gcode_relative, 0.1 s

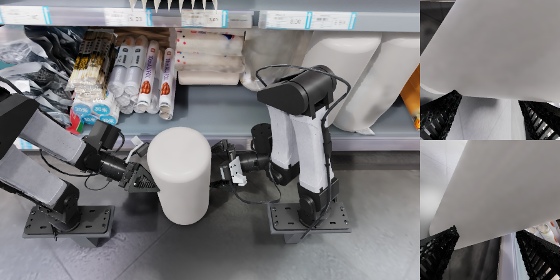R 141 -44 28, -3 96 -29, 67 23 70, 94. L 87 99 38, -23 -89 -40, -54 -22 81, 94. Camera -252 -15 721, 58 -5 -81, -3 -100 4

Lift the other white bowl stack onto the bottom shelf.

T1 G91 G1 X1.5 Y-1.7 Z2.4 A-0.2 B0.2 C-0.5 S94.0
T2 G91 G1 X-2.6 Y0.8 Z3.1 A0.1 B0.4 C0.0 S94.0
